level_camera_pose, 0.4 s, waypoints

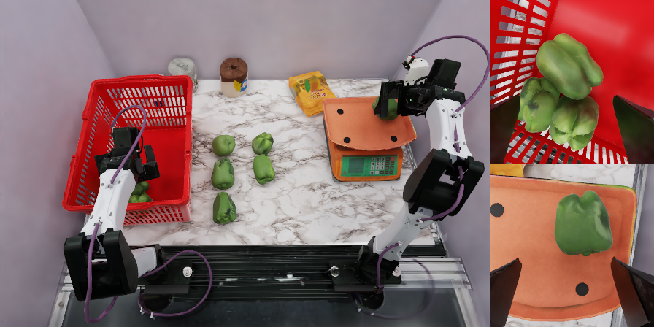R 468 755 627, -11 69 71, 99 1 15, 103. L -353 835 415, -40 81 43, 89 22 40, 103. Camera 959, 0 87 49, 100 0 0
R617689407489569571599501515103 L412709354460581543589522540103

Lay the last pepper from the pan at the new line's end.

R622687410485566574598501519104 L412709354461581544589522540104
